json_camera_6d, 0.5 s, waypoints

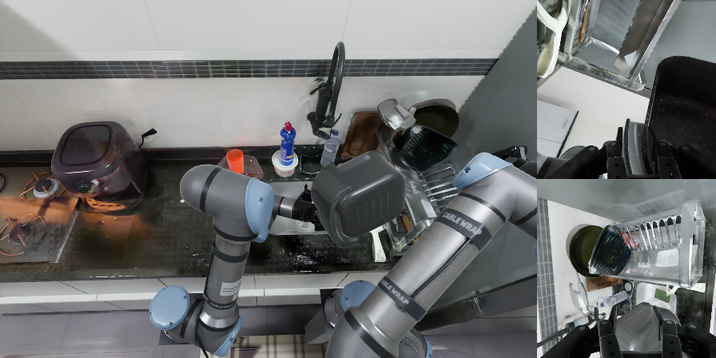R 522 -7 671, -3 -7 100, 3 100 7, 47. L 253 144 973, 91 19 -37, -3 -86 -51, 33. Camera 1083, 1 -56 -83
{"right": {"position": [0.522, -0.007, 0.671], "rotation": [0.999, -0.028, 0.028, 0.025, 0.997, 0.072], "gripper": 0.047}, "left": {"position": [0.253, 0.144, 0.973], "rotation": [0.413, -0.473, 0.778, -0.026, -0.860, -0.509], "gripper": 0.033}}

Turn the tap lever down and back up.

{"right": {"position": [0.576, 0.007, 0.622], "rotation": [0.999, -0.024, 0.031, 0.022, 0.997, 0.074], "gripper": 0.046}, "left": {"position": [0.325, 0.163, 0.839], "rotation": [0.745, 0.188, 0.640, 0.198, -0.979, 0.057], "gripper": 0.000}}
